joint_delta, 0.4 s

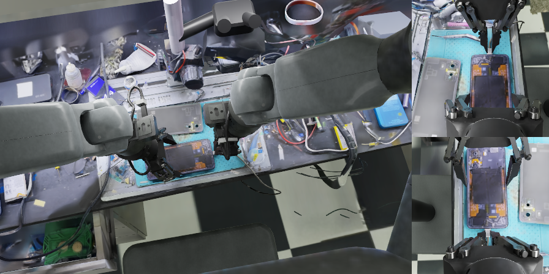R joints 59 68 -124 108 80 -19 -20, 396 -83 15, -1 22 -98, 100 3 0, 10. L joints 135 62 -72 -104 -74 22 15, 394 11 14, 1 -42 -91, -100 -3 0, 77. Camera 114 -9 958, 32 -6 -94, -17 -98 0

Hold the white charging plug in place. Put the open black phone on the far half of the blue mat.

R503494493501493502497490 L488479514492514491511459
